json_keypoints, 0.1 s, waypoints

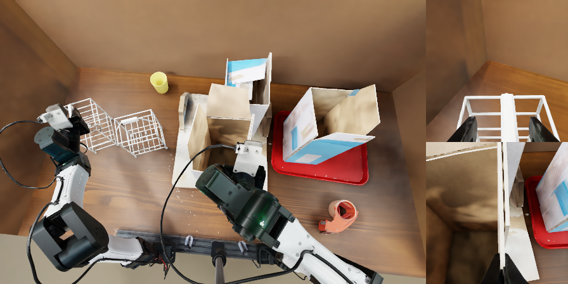R 279 -77 352, 72 -19 -66, -20 -98 7, 2. L 477 520 242, 91 34 -23, 35 -94 0, 40. Camera 140 9 924, 32 0 -95, 0 -100 0
{"right": {"points": [192.1, -54.4, 431.9, 280.9, -66.5, 351.3, 276.5, -88.4, 352.9]}, "left": {"points": [367.3, 479.8, 269.5, 487.1, 492.1, 241.4, 466.4, 548.4, 241.7]}}

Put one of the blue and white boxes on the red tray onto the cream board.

{"right": {"points": [201.8, -26.8, 425.3, 296.2, -39.6, 351.7, 291.4, -59.0, 351.6]}, "left": {"points": [366.5, 480.0, 268.3, 486.4, 491.4, 240.7, 466.3, 547.6, 240.9]}}
